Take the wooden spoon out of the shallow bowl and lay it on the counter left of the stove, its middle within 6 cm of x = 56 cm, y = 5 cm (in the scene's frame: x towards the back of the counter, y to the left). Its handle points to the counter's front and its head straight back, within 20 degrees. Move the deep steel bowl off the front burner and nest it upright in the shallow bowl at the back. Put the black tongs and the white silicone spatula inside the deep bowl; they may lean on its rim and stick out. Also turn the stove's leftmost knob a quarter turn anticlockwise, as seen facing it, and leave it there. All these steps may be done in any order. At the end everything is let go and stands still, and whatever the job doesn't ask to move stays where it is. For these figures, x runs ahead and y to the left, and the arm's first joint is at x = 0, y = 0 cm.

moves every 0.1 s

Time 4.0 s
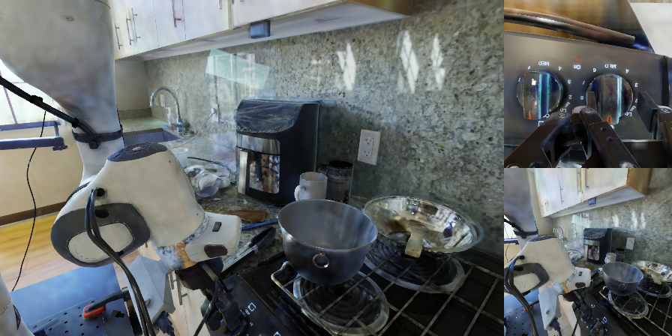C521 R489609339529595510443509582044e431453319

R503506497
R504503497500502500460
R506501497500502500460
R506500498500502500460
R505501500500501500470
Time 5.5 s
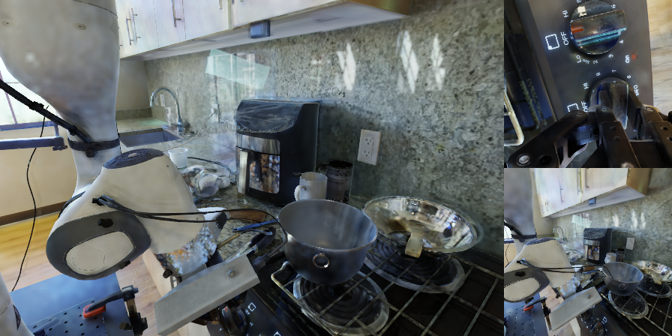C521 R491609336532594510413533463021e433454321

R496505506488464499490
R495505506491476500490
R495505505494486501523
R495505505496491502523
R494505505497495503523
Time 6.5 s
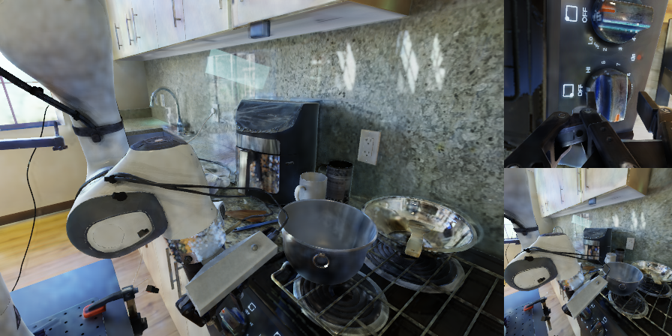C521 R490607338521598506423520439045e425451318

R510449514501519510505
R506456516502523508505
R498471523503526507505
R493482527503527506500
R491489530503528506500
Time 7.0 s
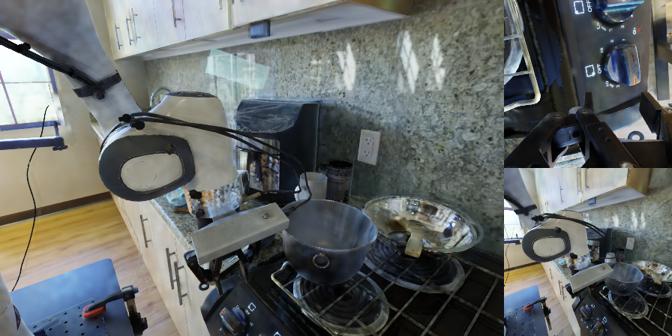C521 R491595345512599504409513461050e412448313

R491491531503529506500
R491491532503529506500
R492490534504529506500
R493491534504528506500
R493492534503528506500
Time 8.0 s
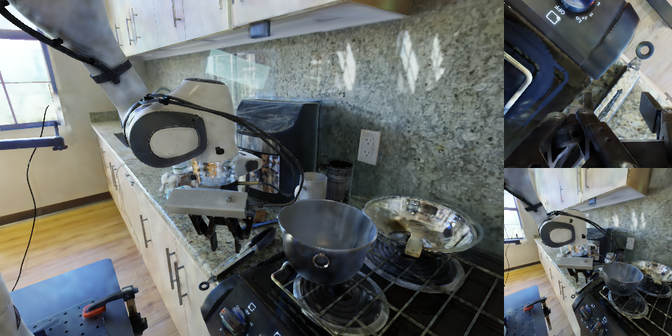C521 R486592367505600506403503524050e412448318

R504505531501528504500
R504504524501521503500
R506505522501520502500
R507505520501519502500
R507504519501518501500
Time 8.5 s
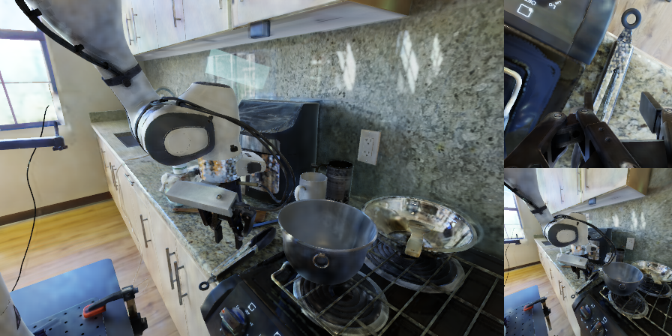C521 R487594374503600506412500547050e417449322

R507504516500514501500
R507503515500512500500
R507503514500512500500
R507503514501512500500
R507503515501512500500
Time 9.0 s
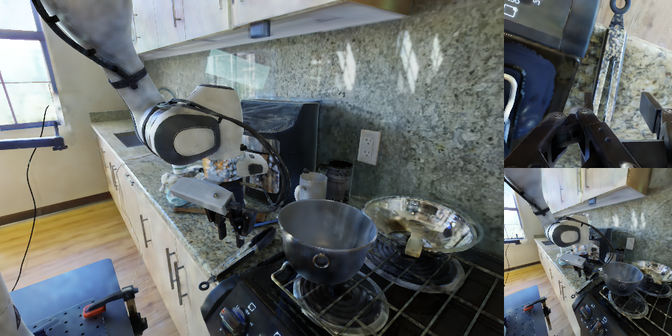C521 R488595378503600505419499558050e420450324

R507503514501511499500
R506502511500508499500
R505501509500506499500
R505500507500504499500
R504500506501503499500
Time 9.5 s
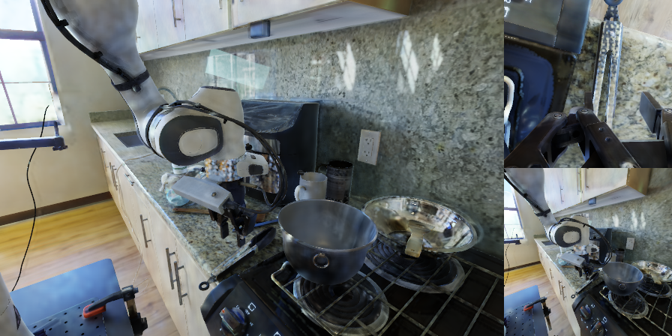C521 R489596379504600505422500563050e421450325

R504500505501503499500
R503500505
R502500503
R501500502
hold
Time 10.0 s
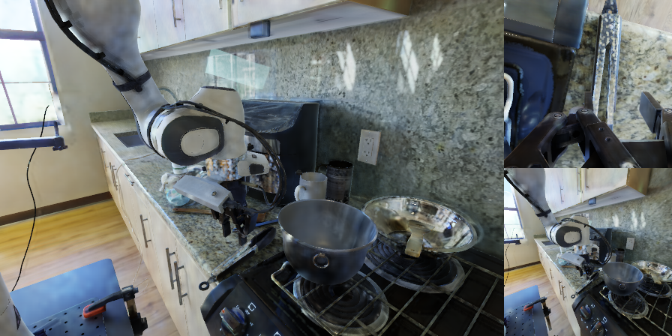C521 R490596381504600505424500565050e422451326

hold
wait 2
R502512500
R504525501500502500500
R504534500
R504538499
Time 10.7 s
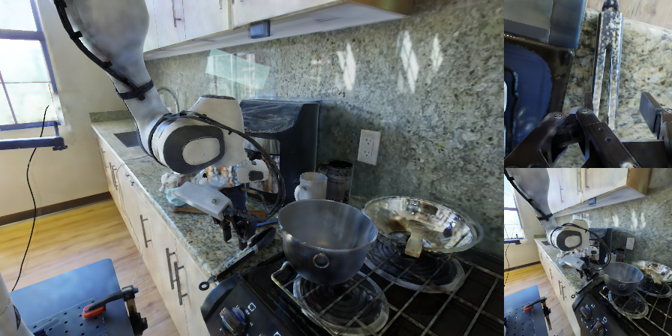C521 R490601381505600506425500566050e426452328

R505534499
R506529498
R506521498
R505515498
R504508498
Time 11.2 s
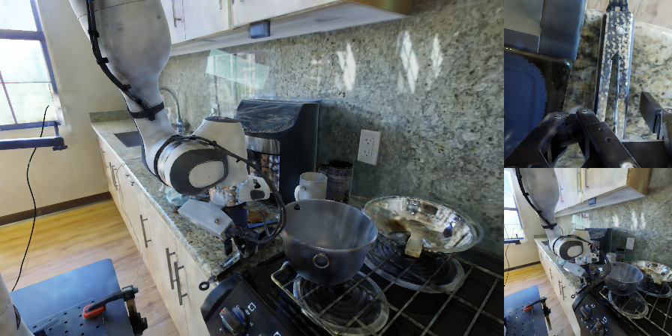C521 R490611381504600506425499566050e434456332

R504503498
R503500498
R503499498
R503500497499500500460
R502500497499500500460
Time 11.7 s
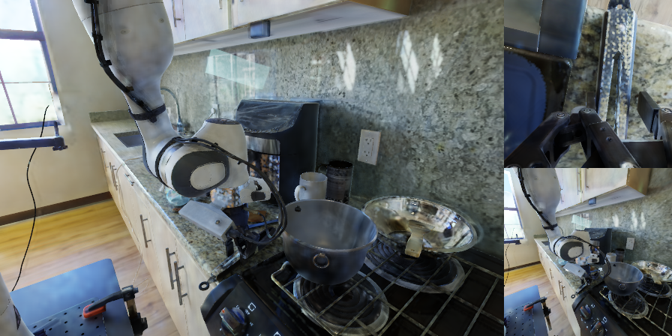C521 R491611382504600506425499566041e435457333

R502501497499500500460
R501501498499500500465
R500501499500500500475
R499501499500501501477
R499484499500501501477
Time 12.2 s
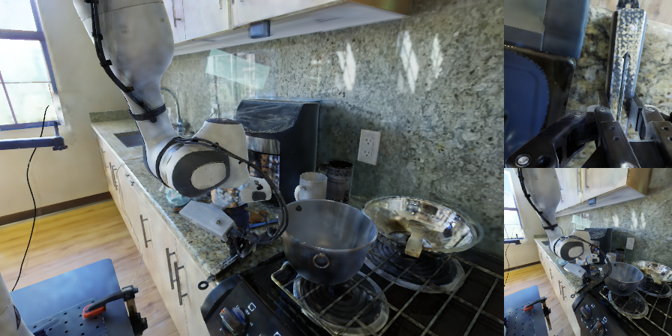C521 R491611381505600505425500566023e434456332

R498467498500501501477
R497441497
R496418496
R497402491499502501490
R497395485498503502490
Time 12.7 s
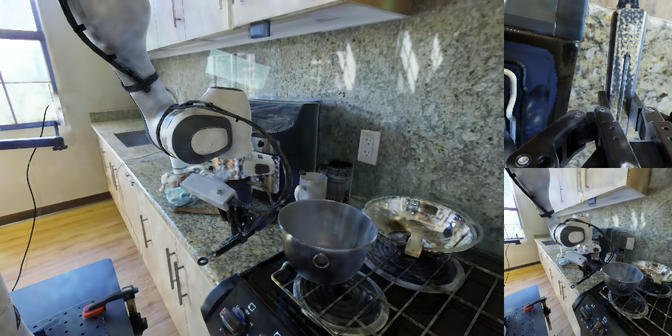C521 R493592382503600503427500569023e423451326

R502398476497507504490
R506403470496510506490
R518421457494515509490
R529437447492518512490
R538460441491520515490
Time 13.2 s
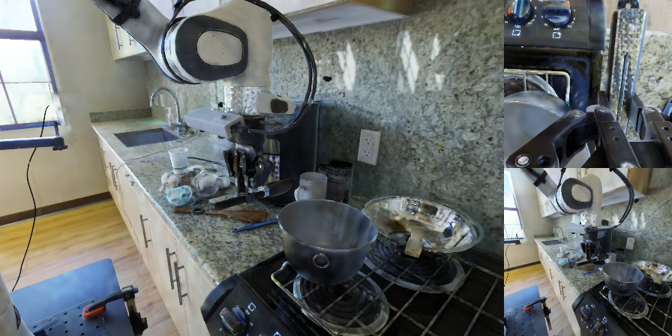C521 R499561368495600496439500579023e407447315

R544476439490519516490
R539489451491516514490
R533497465492512512490
R521500483495507508490
R511499495497503505490
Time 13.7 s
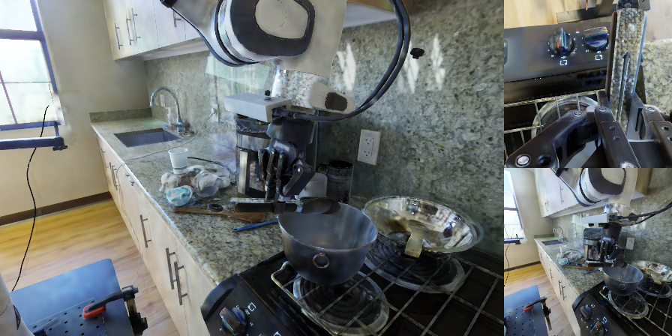C521 R510558350480598490455500589023e418449317

R503496501498501503490
R499494502
R498493501
R498494502
R499497501
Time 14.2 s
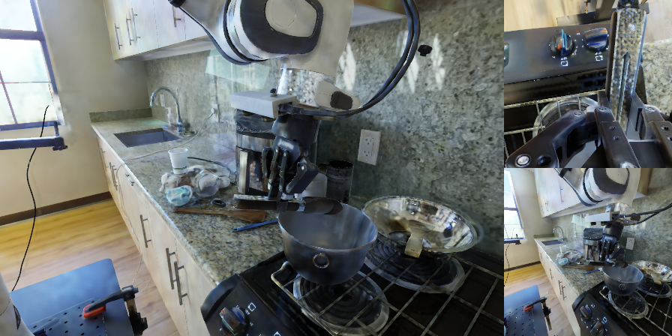C521 R511557351478597489455500589023e420449318

hold
hold
hold
hold
hold
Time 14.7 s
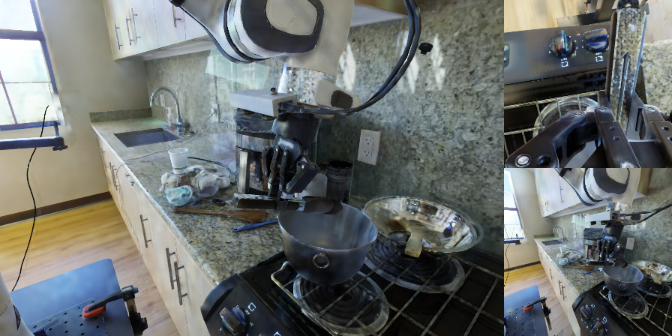C521 R511557351478597489455500589023e421450318

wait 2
R506513504497499507490
R514525508493499513490
R524538513490499518490
R533547518489500522490
R534547519489500521490
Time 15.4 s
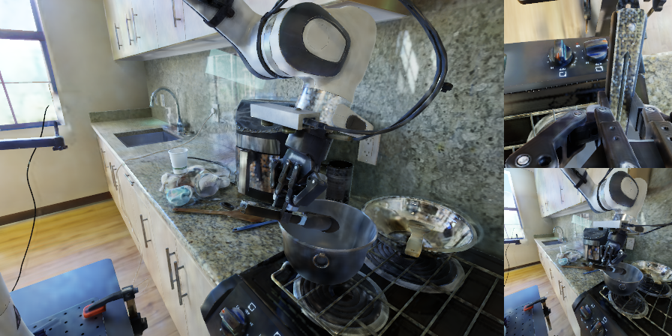C521 R514565352462591481454499589023e436456324

R533543518490501518490
R529534516491500514490
R525524514493500511490
R520515513494500508490
R515511511495500507490
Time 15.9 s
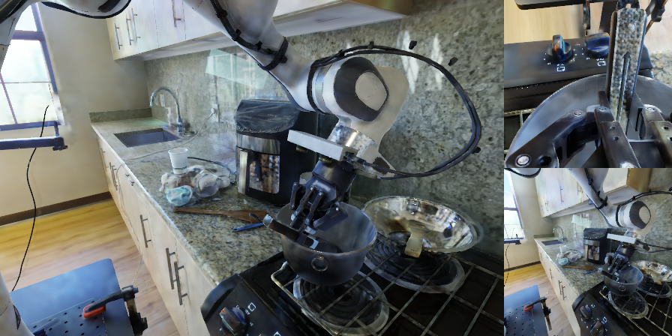C521 R521577355447581474455499589023e457471332

R511506509496500504490
R508504507497500502490
R505502506
R503501504
R503501504499500499526
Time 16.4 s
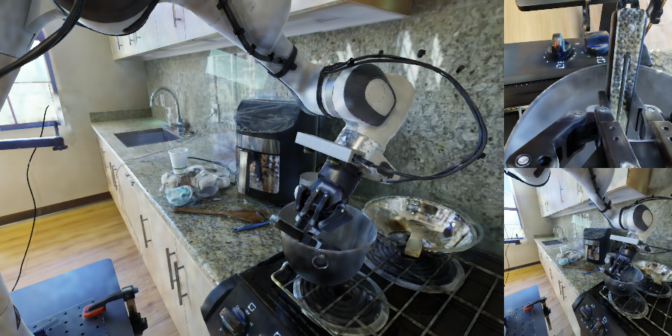C521 R523577357444579473455499589023e461476333

R502500503499500500526
R502501503499500500526
R502501502499500500516
R510488506499500500507
R519475510
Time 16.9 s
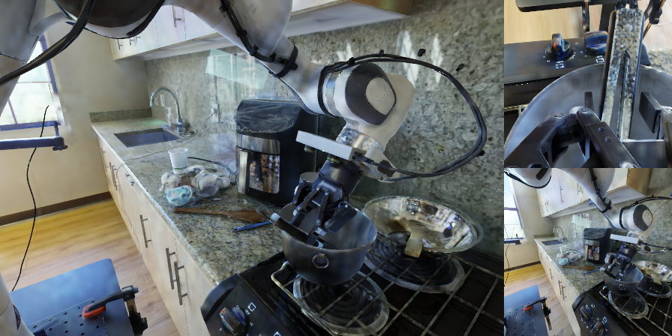C521 R524576358444578472455499589049e461476334

R524461527502501494483
R526453542505501489483
R508463560509503481486
R488474574513504475500
R471488580516505471500
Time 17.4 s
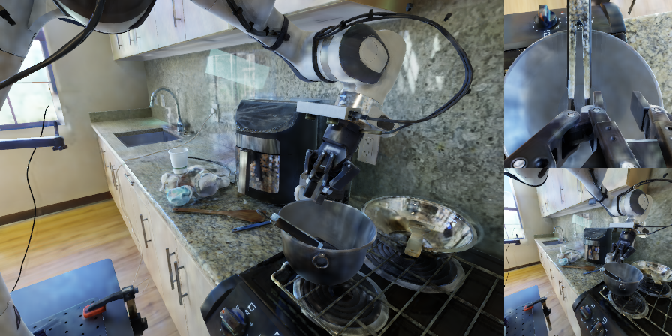C521 R532564376460589479456502590032e457474337

R458497578517506470500
R452510570516506472500
R451521563514506475500
R455535557512506479500
R460544553510506482500
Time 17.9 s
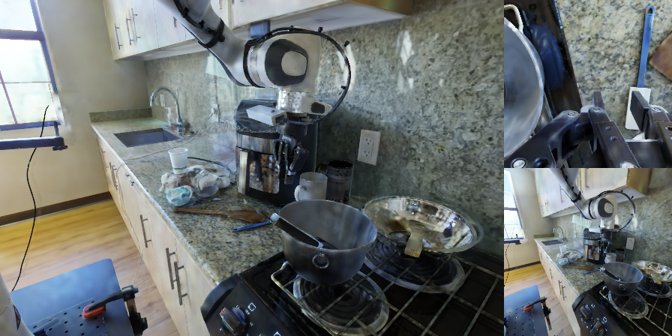C521 R521569408492600496462500592032e441462338

R469553547508505484500
R475559543506504486500
R484560533505503490500
R491561524503502493500
R499551513502501496500
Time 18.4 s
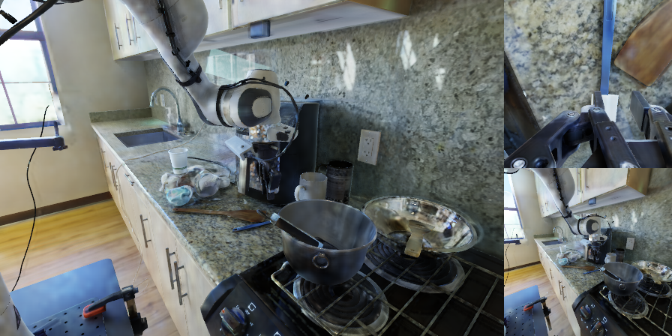C521 R512590424505600502465500594032e441465345

R504540506502501497500
R506523501
R506509500
R505501500
R504498500
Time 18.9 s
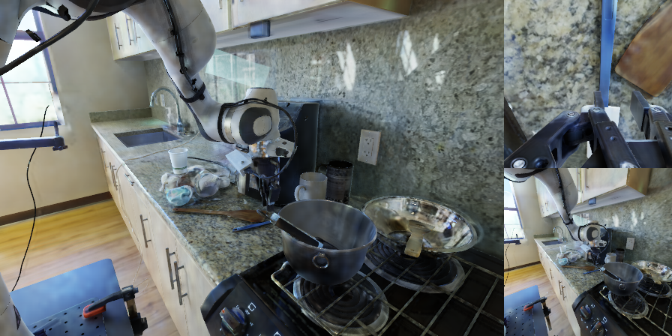C521 R513598425506600502466500594032e444469348

R503498500
R502499499
R500499498
R499500497
R498500497
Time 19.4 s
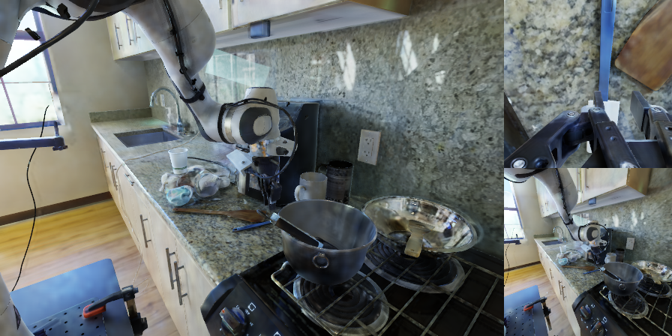C521 R514598426508600503466500594032e444469349

R498500497
R497500497
R498499498
R498499498
R499498498
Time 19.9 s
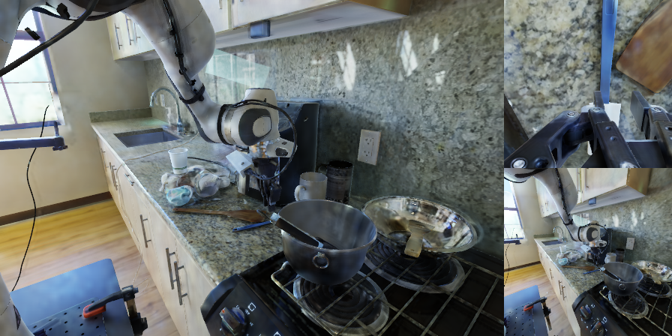C521 R514599425508600503466500594032e444469349

R499498499
R499498499
hold
hold
hold
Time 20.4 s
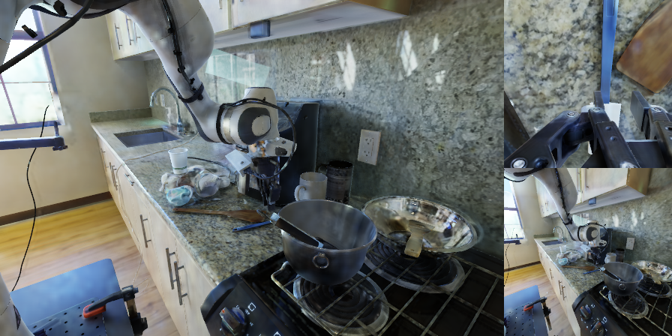C521 R514598425508600503466500594032e443468348

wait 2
R503502501
R505504502
R508505503
R510507504
R510508505
R512509507
R513511508500498501500
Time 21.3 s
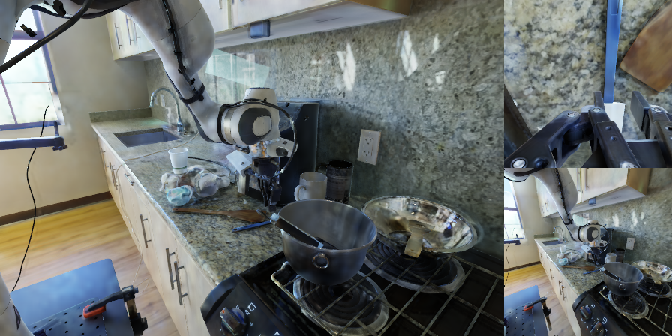C521 R514598424508600503466500594032e444469348

R515512510
R514511509
R515511509
R515511508
R513513507
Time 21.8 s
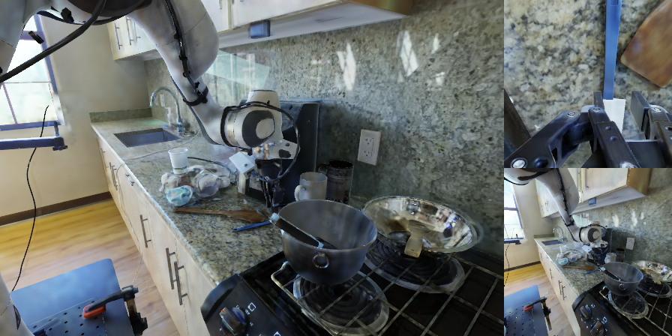C521 R516600425508600503467500594032e445470350

R511515506
R510516506
R509517506
R510517507
R510517507
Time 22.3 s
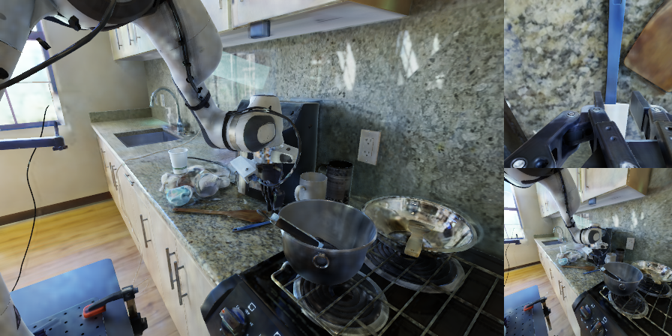C521 R517603425508600502467500594032e446472351

R510514507
R509514507
R509514507
R509515507
R509517507
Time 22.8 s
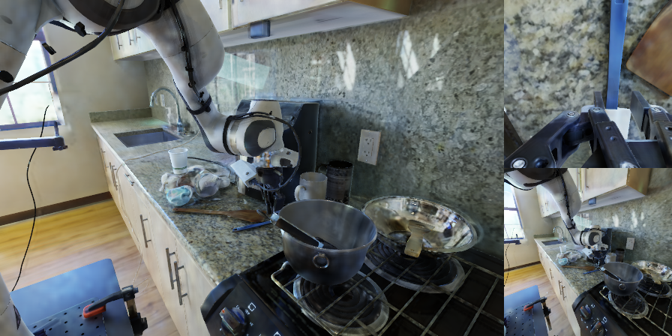C521 R517606425507600502467500594032e448474352

R509518507
R509518507
R509518507
R509517507
R509517507
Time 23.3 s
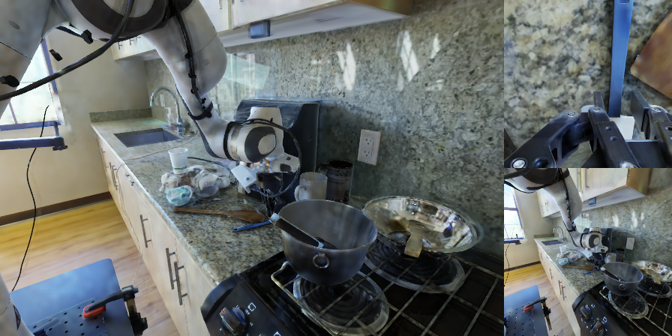C521 R517610425507600503466500594032e449475353

R509517507
R509517507
R509518507
R509518507
R508521507
R508524507
R500500500500500500500
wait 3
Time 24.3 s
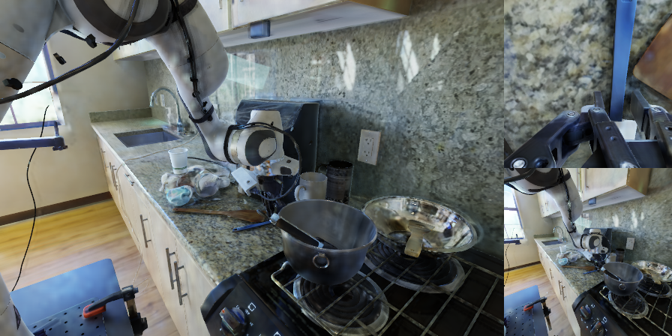C521 R517612425507600503466500594032e449476353

R500501500500500500468
R500502500500500500468
R499503500500500500471
R499504500500500500482
R499503500500500500486
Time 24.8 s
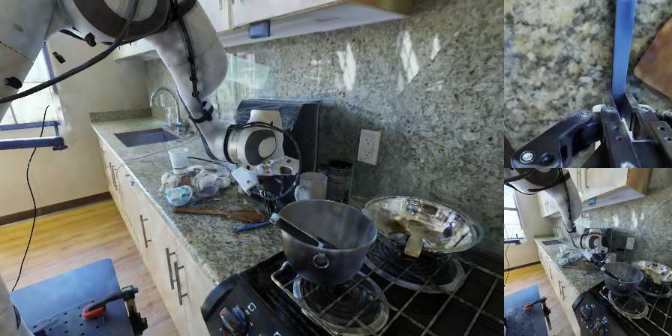C521 R517611425508600502466500594014e449476353

R499503500500500501486
R495495497500500501486
R490486493
R478474483
R467464475
R463448472
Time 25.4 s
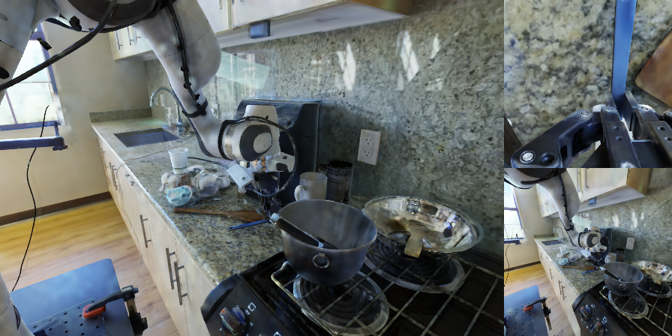C521 R513607421508600502466501594014e445471350

R462436473
R468426476
R473421477
R480420478
R485421478
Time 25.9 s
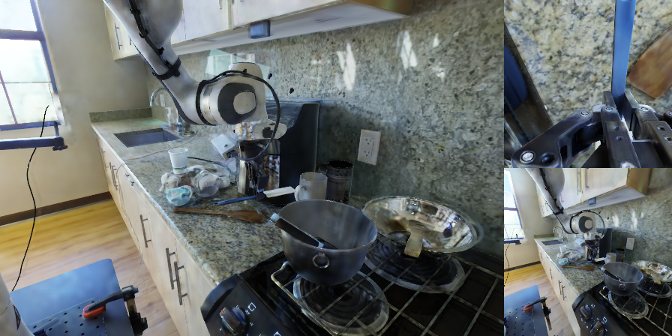C521 R505581414509600502468501595014e431457338

R489445484
R492469489500498502490
R493489494500498502490
R495500497500497503490
R496502499500497503490
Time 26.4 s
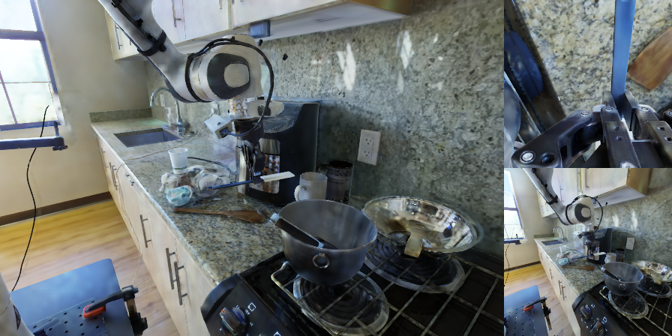C521 R503570411510600502468501595014e424452331

R498500501500497503490
hold
R500499502
R501498502
R502498503
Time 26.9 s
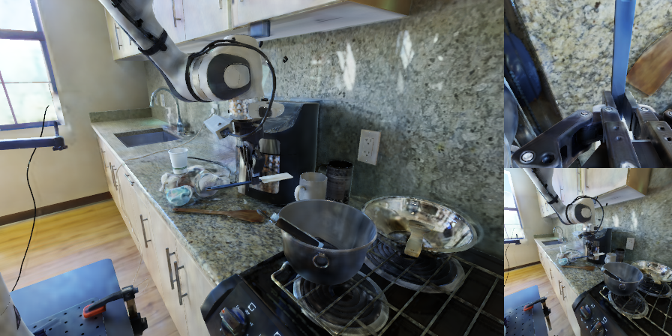C521 R502570411507600503466500594014e424452331

R502498503
R502499502
R502501502
R501502501
R501503501
R501502501
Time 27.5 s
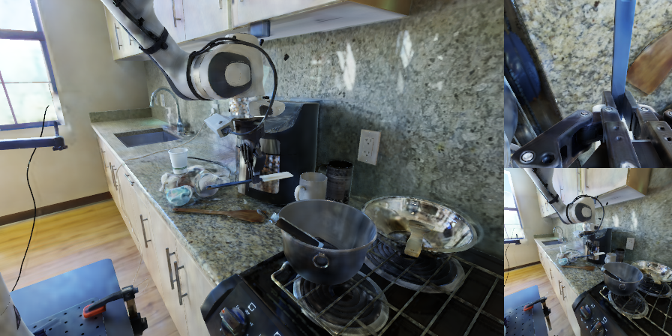C521 R502570411507600502466500594014e424452331

R501502501
hold
hold
hold
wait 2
R506494492500508500490
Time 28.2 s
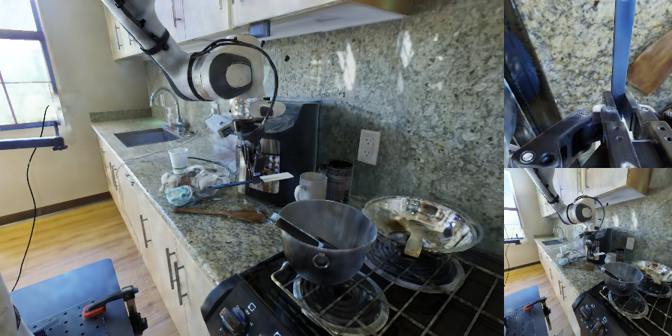C521 R503570411507600502466500594014e425453331

R511488485500516501490
R519480474500527502490
R524474465500535503490
R527471458500540505490
R528471455501542506490
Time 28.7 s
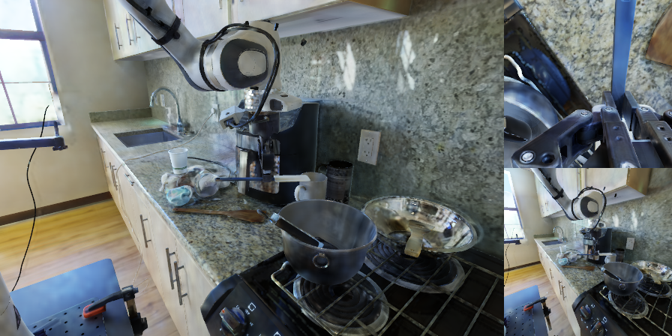C521 R511565401503600501500499600014e425452329

R528477453502542509490
R528483452503541511490
R530498452504538515490
R533510452506536519490
R533527461508529520490
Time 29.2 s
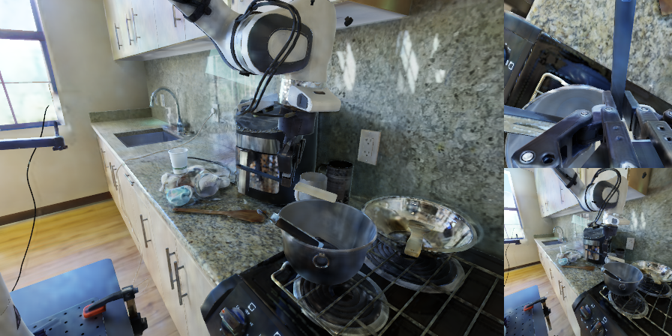C521 R522561382488599510546497589014e429453326

R533540470508522520490
R527544481507513518490
R522543490507507515490
R518534496506504511490
R515526497505502509490
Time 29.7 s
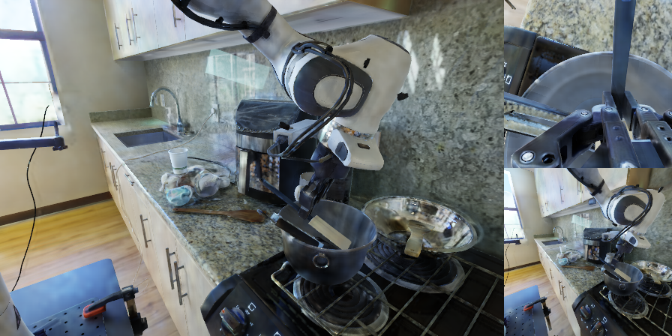C521 R530576374472593523560499580014e445461327

R511517497503501507490
R509512497503501506490
R506506498502501504490
R504504498
R502502498
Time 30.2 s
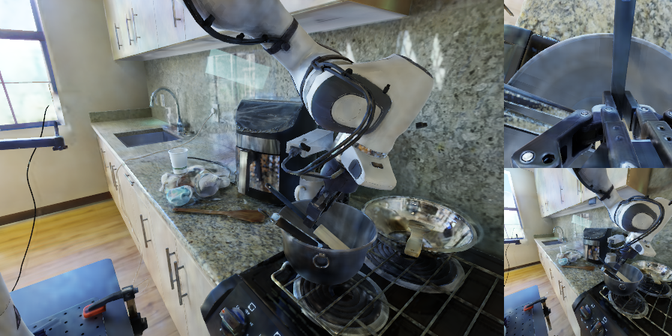C521 R533580374467591526561499579014e450465328

hold
R501499498500500501514
R501499498500500501511
R501499498499500500511
R501500498
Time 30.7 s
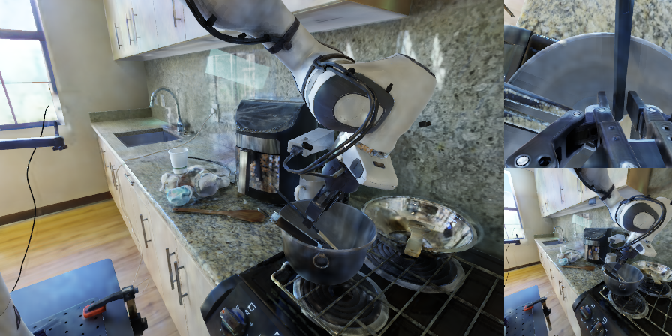C521 R533579374467590526561499580025e451465328

R506486494
R511471490
R524452485499495497531
R535439480498489494531
R541449483497478490528
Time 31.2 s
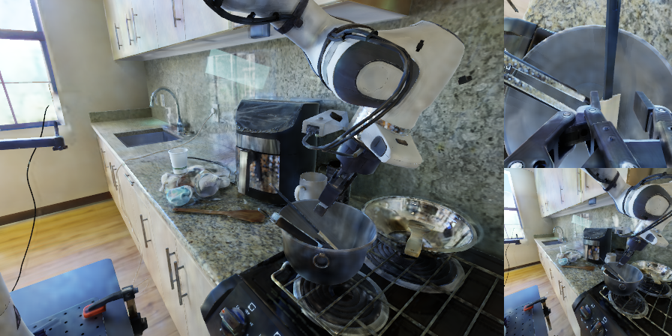C521 R540567370467591525556497583043e451465327

R543465487496470486518
R544483494495465484508
R545496499495462484500
R546501501495461484500
R547501502495460483500
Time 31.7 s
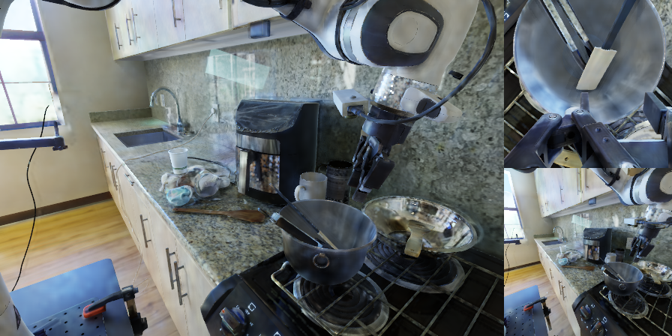C521 R554559367477597510514493599056e455469328

R550501503496460482500
R552500505497460481500
R553503507499459482500
R554506509501459483500
R555511510503459485500
